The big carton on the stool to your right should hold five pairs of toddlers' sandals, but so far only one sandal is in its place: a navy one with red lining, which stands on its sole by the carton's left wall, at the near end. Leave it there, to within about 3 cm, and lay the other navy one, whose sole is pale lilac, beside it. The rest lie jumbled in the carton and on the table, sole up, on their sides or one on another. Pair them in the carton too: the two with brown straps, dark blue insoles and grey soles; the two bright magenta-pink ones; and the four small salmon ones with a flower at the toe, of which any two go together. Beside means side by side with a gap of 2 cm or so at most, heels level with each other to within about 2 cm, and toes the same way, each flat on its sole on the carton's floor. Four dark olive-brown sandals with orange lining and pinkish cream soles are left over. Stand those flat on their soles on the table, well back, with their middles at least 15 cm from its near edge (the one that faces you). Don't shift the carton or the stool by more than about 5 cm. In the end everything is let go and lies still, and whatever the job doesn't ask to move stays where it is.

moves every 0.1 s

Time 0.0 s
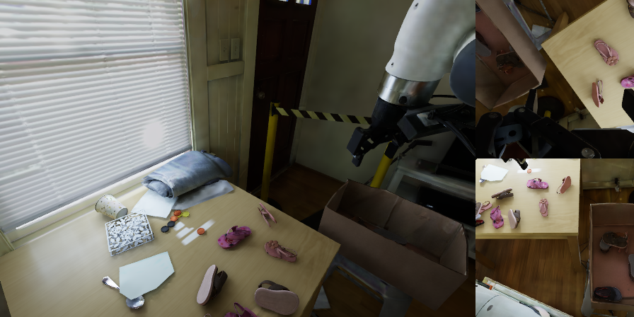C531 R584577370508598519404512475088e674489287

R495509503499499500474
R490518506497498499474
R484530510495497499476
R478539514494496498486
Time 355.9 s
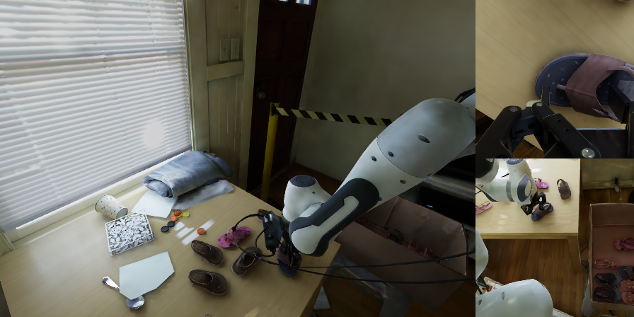C531 R552686379503600500499500600064e606533328

R495510503501499503500
R496508503500499503500
R496506503500499504500
R496504503500499504500
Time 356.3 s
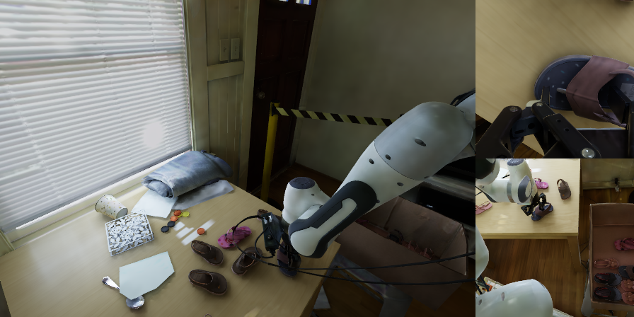C531 R551687379503600499499501600064e605534329

R496503503501499503500
R496503502501498503500
R497503501
R499502501500499502460
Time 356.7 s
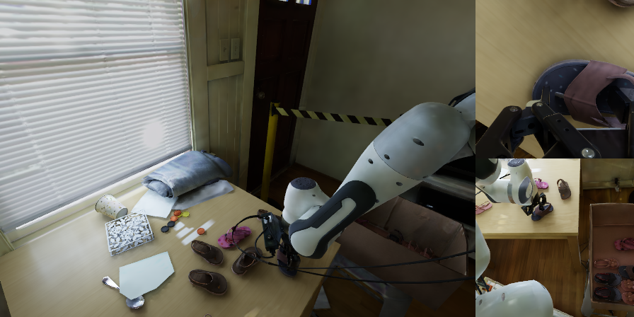C531 R550688380501600500498500600062e605535330

R500501501500500501460
R501500500500500500460
R501499499500500500460
R500499499500500500460
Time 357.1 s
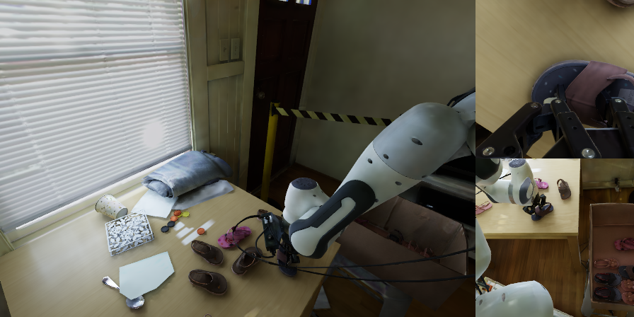C531 R550688380500600500498500600035e605535330

R500499499500500500465
R500499499500500500465
R501499499500500500465
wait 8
R501488499
R501477499
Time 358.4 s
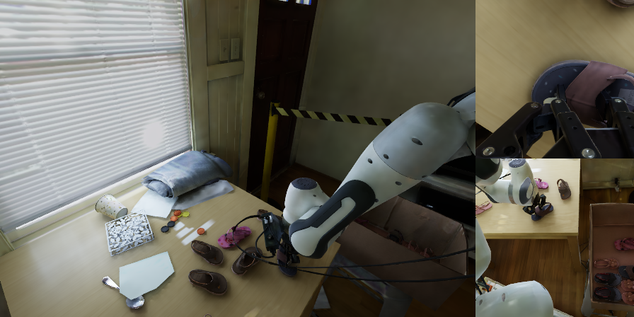C531 R550688380500600500498500600035e605535330

R507462502
R515449505
R532442511500503499490
R547439515499505498490
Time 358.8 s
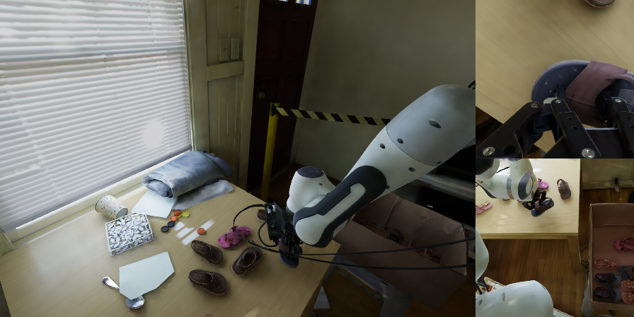C531 R552677384498600502500498600035e610527329

R561441518498506497490
R568444519497507497490
R565454517497506497490
R560463514497505498490
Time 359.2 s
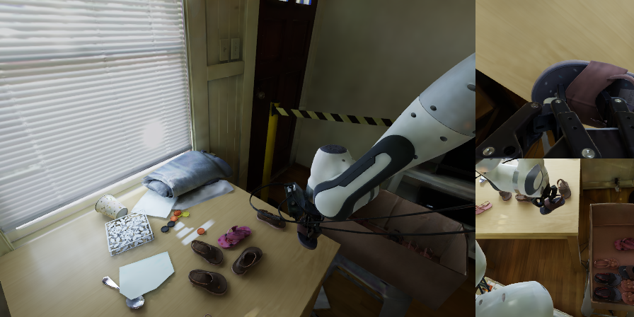C531 R569664391499600502507498600035e620515329

R554471513497503498490
R541478508498502498490
R539482510498502498490
R540483512498503498490
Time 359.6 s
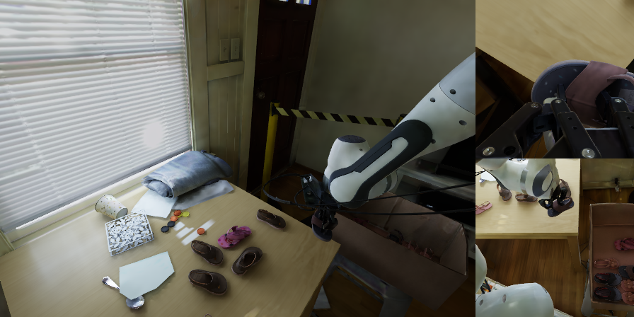C531 R581659395499600501511499599035e626509330

R544483516499503499490
R537484514499503499490
R538484516499503499490
R539485517499503499490
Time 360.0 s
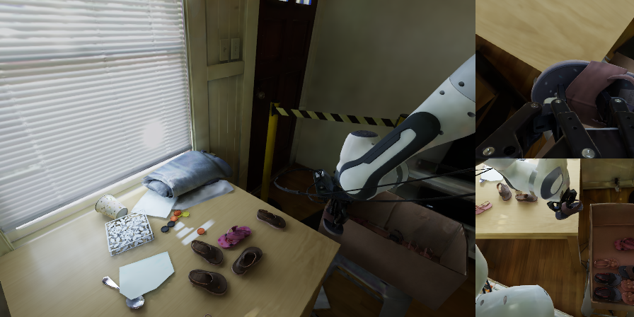C531 R593658400500600501516499599035e631507332

R543486519499504499490
R536487516499503499490
R538488517499503500490
R538489517500503500490
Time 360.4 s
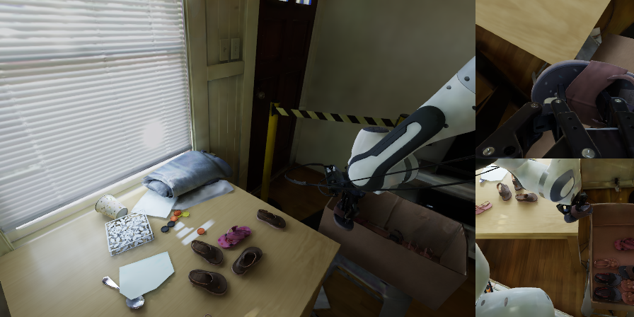C531 R604657405501600500520500598035e634505334

R543489519500503500490
R535489517
R536490519500503500490
R536490520500504501490
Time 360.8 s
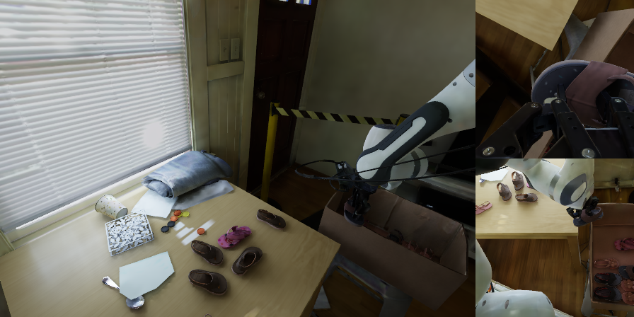C531 R615656409501600500523500597035e638504337

R541491522500504501490
R534491518500503501490
R535491519500504501490
R535491519500504501490
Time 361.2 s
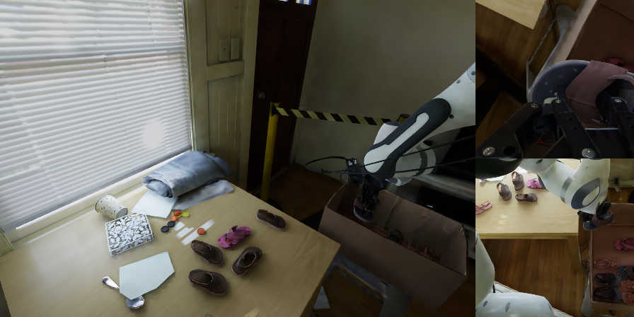C531 R627656415501600500527500596035e641504340

R539491521500504501490
R532492518500504501490
R534494519500504501490
R535496521500505501490
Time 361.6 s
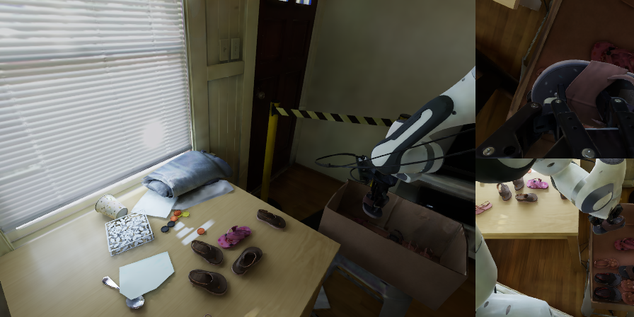C531 R638656419501600500531500595035e645504342

R539498524500505501490
R533499522500504501490
R534504524500505500490
R534510526500505500490
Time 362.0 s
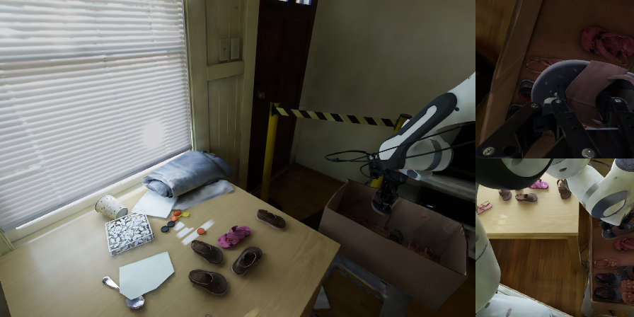C531 R648656423500600500536500593035e648505345

R537516528500506500490
R530515526499505499490
R528523526500505499490
R524529525500504499490
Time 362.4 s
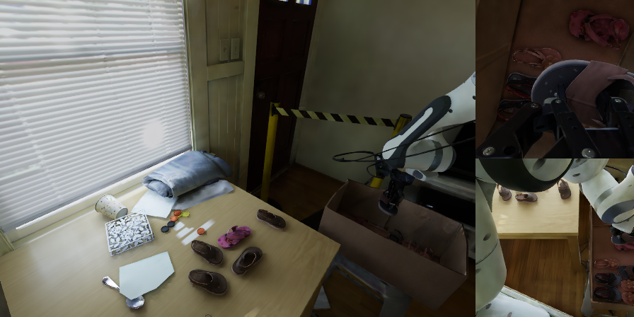C531 R658660427500600500541500591035e649509351

R524536525500505500490
R520532523500504500490
R515537521500504500490
R509542519500504500490
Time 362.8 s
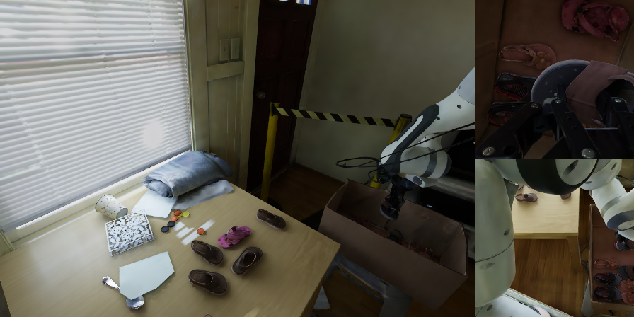C531 R664670429500600499546501589035e650515359

R505548517501504500490
R504541516501503499490
R503544514501503499490
R502543514501503500490
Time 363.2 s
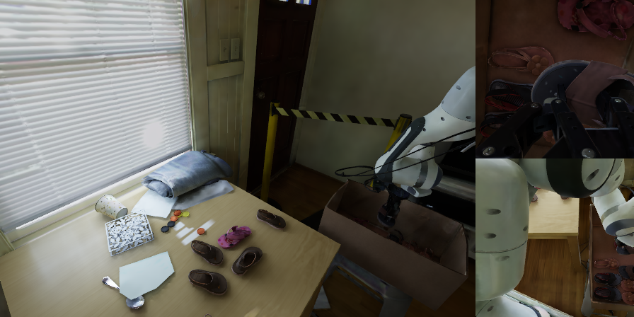C531 R665681430501600499549500587035e649524365

R500542514501503500490
R501535514
R501531514500502500490
R501527514501502501490
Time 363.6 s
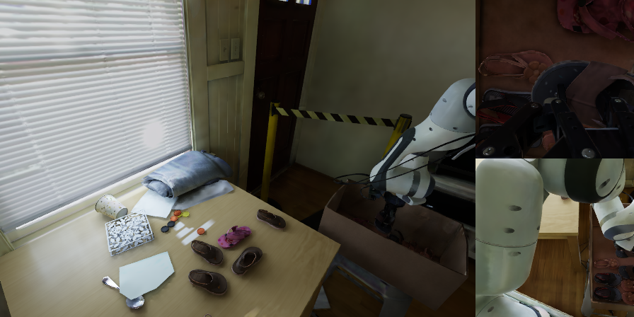C531 R665691430501600499551500586035e649531370

R500524514e507523514
R500521513501502501490
R501518512
R500515511
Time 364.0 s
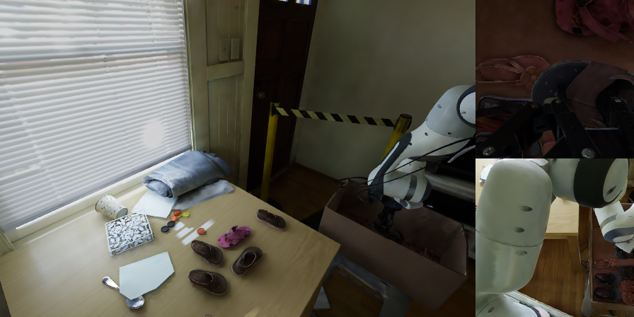C531 R665695430501600499552500585035e650535373

R500514511501502501490
R499514511
R500514510
R500513510
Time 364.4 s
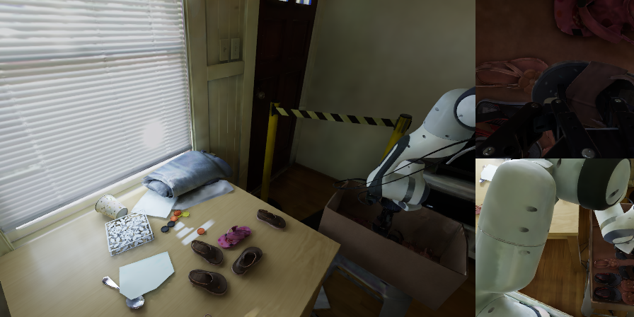C531 R665698431501600500553500585035e650537374

R500511510
R500508510
R500506510
R500505510
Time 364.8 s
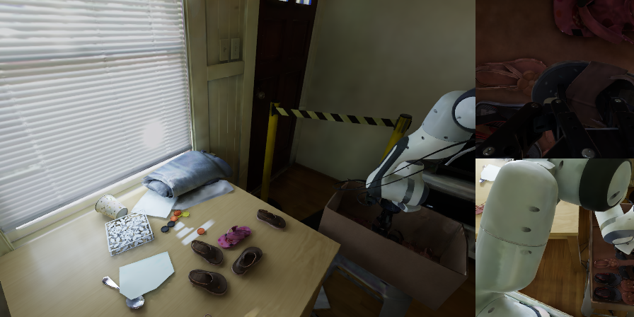C531 R665699431501600500553500585035e650538374

R500505509
R500505508
R500504505
R500503502
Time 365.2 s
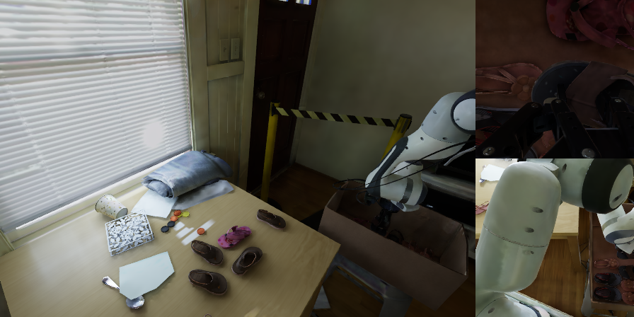C531 R665700433500600501554499584035e651540375

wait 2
R499499499
R499498499
R499498499
R499498498
R499498498
R500498498
R500498498
R500498498
R500498498
R500498498
R500498498
R500498498
R500498498
R500498499
R500498499
R502506502499498500490
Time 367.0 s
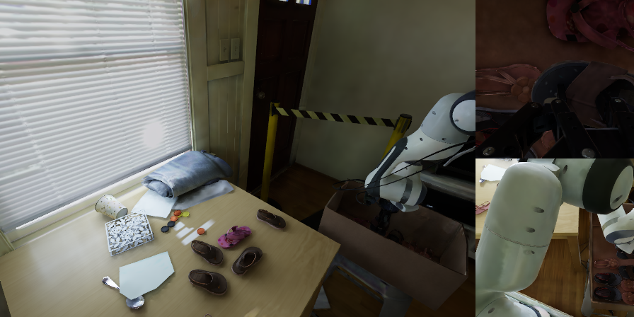C531 R665701433500600500554500584035e651540376

R505515505499496500490
R507525508500494500490
R509533511500492500490
R508532511500494500490
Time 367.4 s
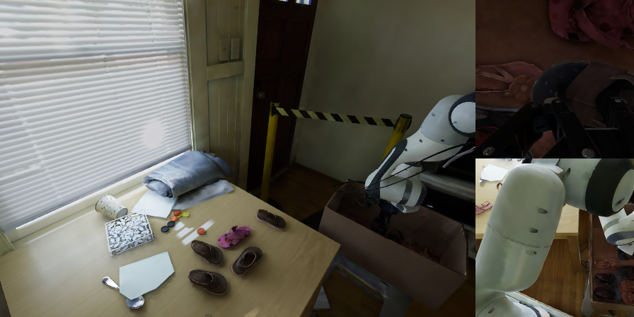C531 R666704433500600499550501587035e652542377

R507534511501496500490
R504533511501497500490
R502528511
R502527511
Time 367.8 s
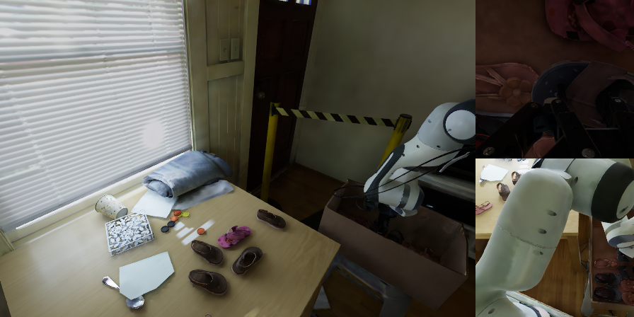C531 R667709434499600498549502587035e653548379

R502525510
R502524509
R503524508
R503521508
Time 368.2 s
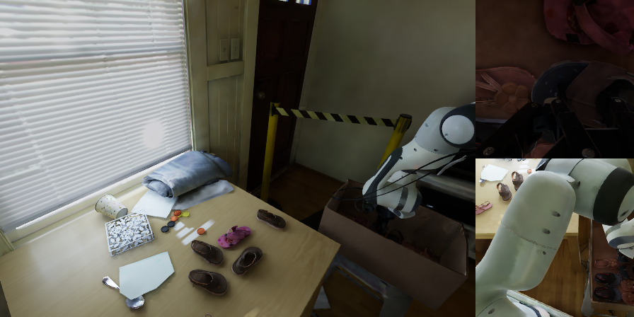C531 R667712435499600498549502587035e653551379

R503521507
R503521507
R502521507
R503519507
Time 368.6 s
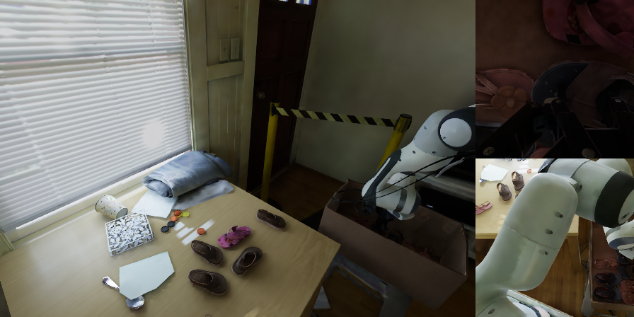C531 R667715435499600498549503587035e654553380

R503516507
R503514507
R503513507
R502513507
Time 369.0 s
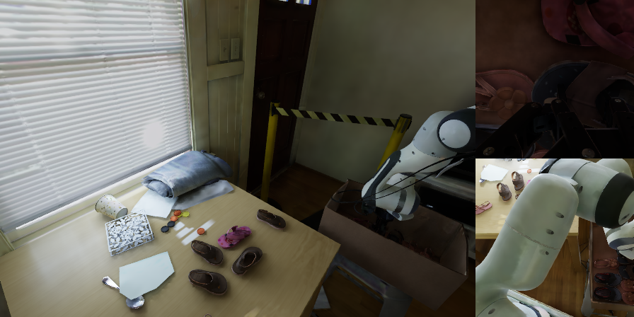C531 R667716435499600498549503587035e654554380

R502513507
R503512506502499499529
R503509504502499499529
R502505503501499500529
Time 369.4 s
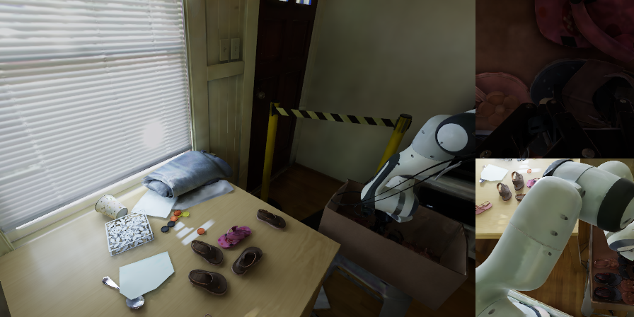C531 R668719436500600499547501588047e655557381

R500501501501500500521
R499499501500500500512
R499497500
R499498499
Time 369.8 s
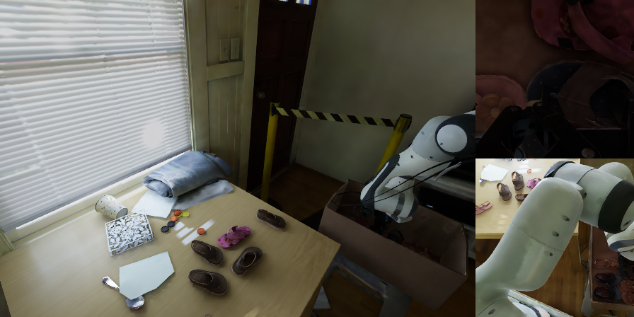C531 R668719437500600500547500588063e655558381

R499498498
R499498497
R499498497
R499498497
R499498497
R500498497
R500498497
R501498497
R501498498
R501498498
R501498499
R501497499
R500497500
R500498500
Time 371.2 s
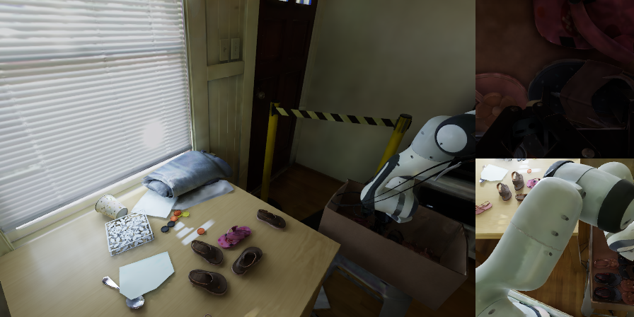C531 R668719437500600500547500588063e655557381

hold
hold
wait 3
R500489500
R500479500
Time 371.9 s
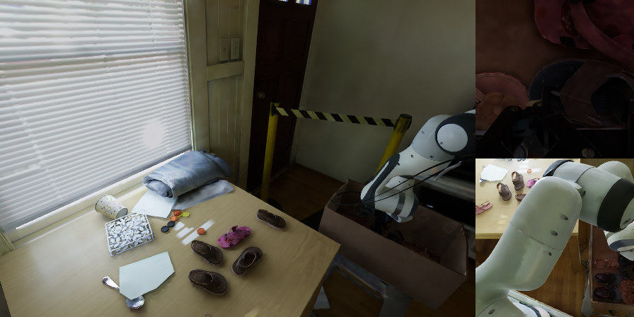C531 R668718437500600500547500588063e654556381

R500462500
R499448499
R498438498500498501500
R497432496499496502500
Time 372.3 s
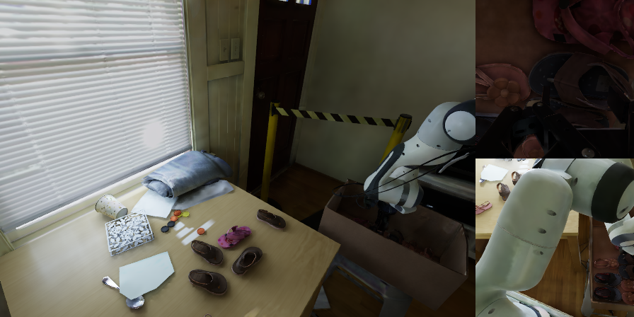C531 R668705438500600500547500588063e653545378

R497425494498492502500
R498419492498489502500
R495416490498487502500
R490415487498485503500
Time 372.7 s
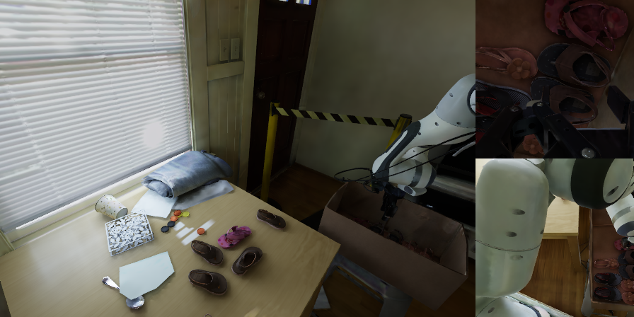C531 R668683437499600497539503592063e653528369

R476423479498484503500
R463431472499484504500
R457449469499484503500
R456464470500485503500
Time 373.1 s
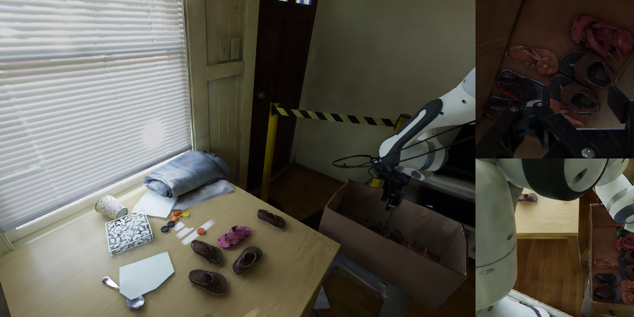C531 R657664430496600494526507596063e653513357

R460474473500486502500
R473483482501490502500
R473487484501491502500
R470489485501491502500
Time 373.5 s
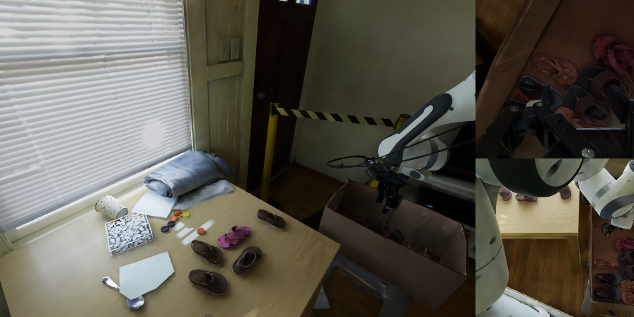C531 R647660421495600492517509598063e651507350

R463490484502490502500
R467491489502491502500
R465492489503492502500
R465493489503492502500
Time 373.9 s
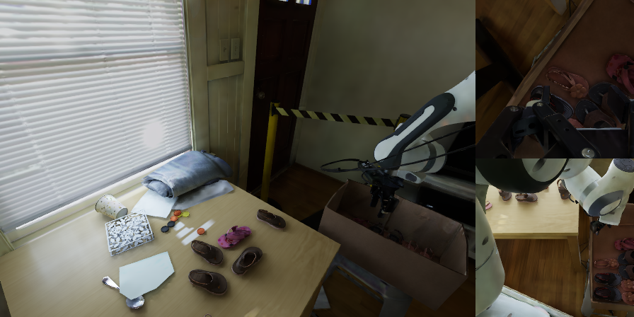C531 R637659414494599489509511599063e650505347

R461494487503492502500
R467494492504494502500
R466494492504494502500
R464495492504494502500
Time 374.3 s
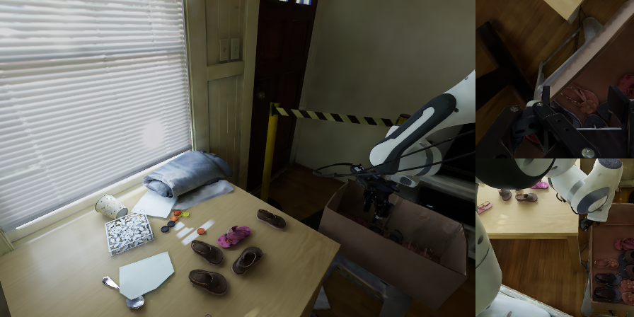C531 R628659407493599487502513599063e648504344

R460495490504493502500
R466495495505494502500
R464496494505494502500
R463496493505494502500
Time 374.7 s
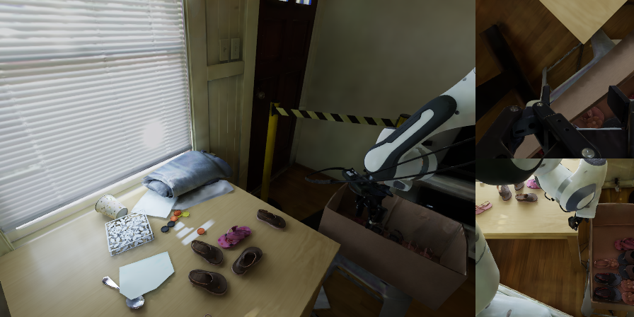C531 R618659400493599486495514599063e646503341

R458496490505494503500
R465495494505495503500
R463495493505495503500
R461495493505494503500
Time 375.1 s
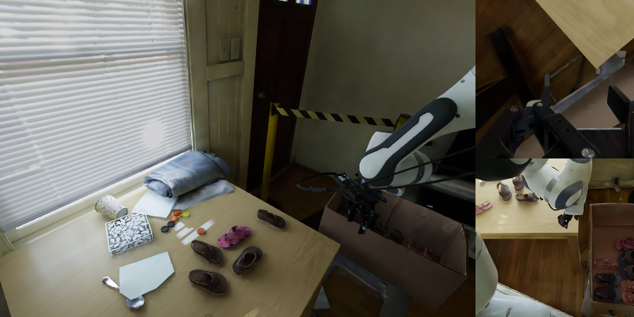C531 R608659393493599485489514598063e644503339

R456496490505494504500
R462496494505495504500
R461496493504495504500
R459496493504495504500
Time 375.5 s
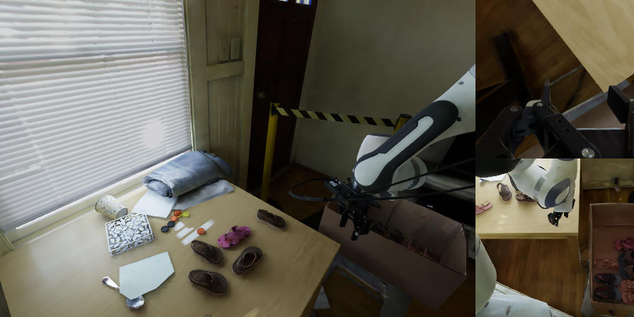C531 R599659387493599484482514597063e641503337

R454496490504495504500
R459496495504496504500
R456497495504496505500
R454497495504495505500
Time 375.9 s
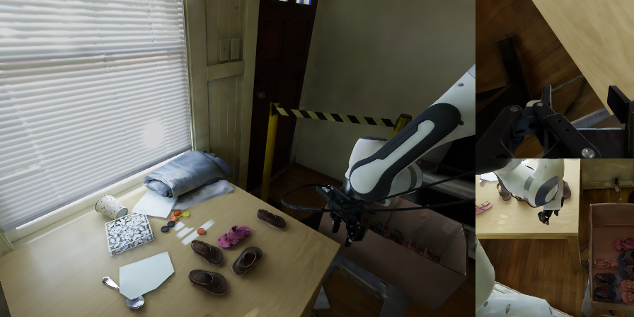C531 R590658380492598484476514596063e639503334

R449498493504495505500
R455499496504496505500
R453500495503496505500
R451502494503495505500
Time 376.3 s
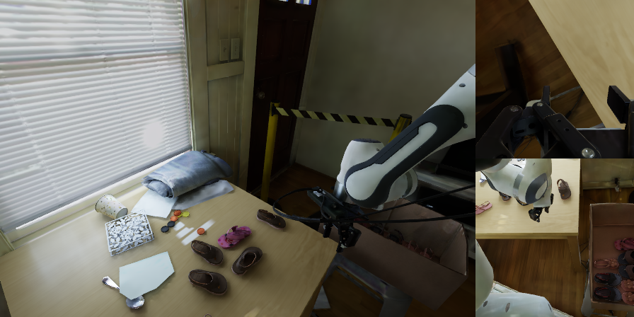C531 R580657373491598483470513594063e637503332

R447503492503495505500
R453505496503496504500
R451506494503496504500
R450507493502495505500
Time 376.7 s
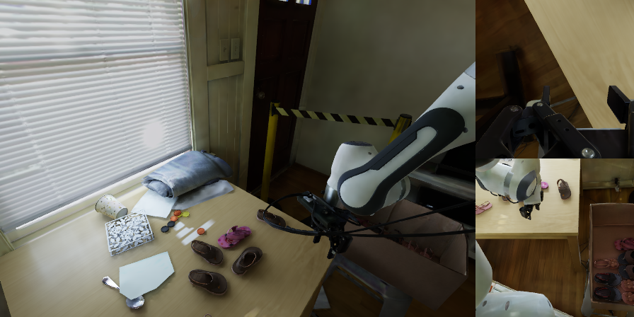C531 R570656367490598483464513593063e634504330

R445506491502494505500
R452506495502496504500
R450507493502496504500
R449507491502495504500
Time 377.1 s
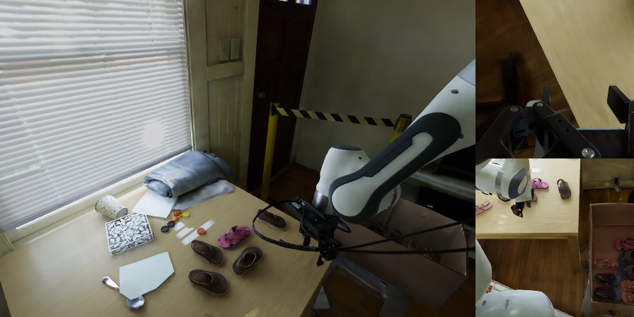C531 R560656361489598482459512590063e630506329

R445507488502494505500
R452507492502495504500
R451507492502495504500
R449508491502494504500e479520507
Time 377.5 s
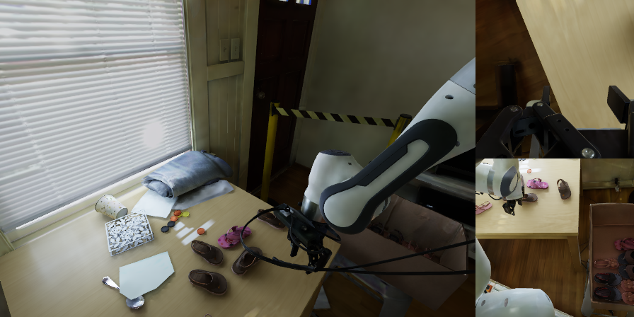C531 R550656355488598482453510588063e627508328

R444508487501493505500e478522507
R451508491501495504500
R450508490500495504500
R449509489500495504500
